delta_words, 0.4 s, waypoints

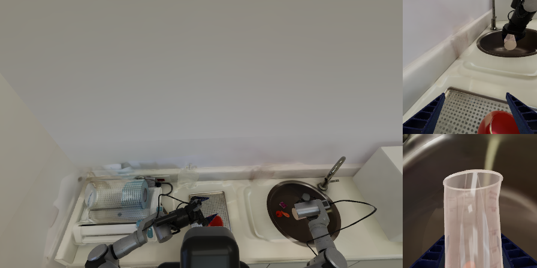R 585 1223 531, 43 83 36, 24 28 -93, 63. L 18 1043 483, 85 25 45, 44 12 -89, 89. Camera 1191, -2 72 69, 100 3 0

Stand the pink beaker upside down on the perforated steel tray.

R left 108 up 71 away 21 tipaway 10 ccw 3 tipleft 4 close 6 L right 0 tipaway 0 close 1
